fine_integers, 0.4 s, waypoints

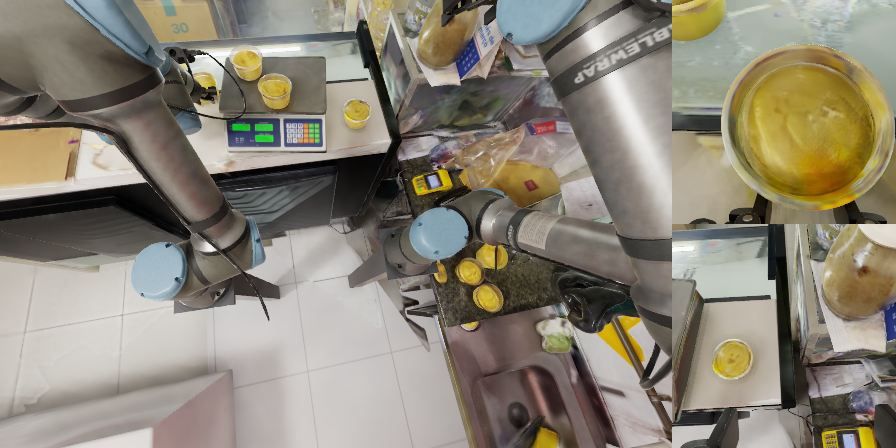R 377 -365 420, 48 -1 -88, 0 -100 1, 87. L 617 293 26, 50 -4 -87, 0 -100 5, 44. Camera -113 -3 746, 29 -12 -95, -15 -99 7
37730,-36462,41989,30406,-12,7687,8749,61715,29324,2602,29885,218,7954,4368

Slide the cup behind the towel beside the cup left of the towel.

37733,-36464,41992,30405,-12,7688,8752,64298,29244,2466,29707,288,7939,4384
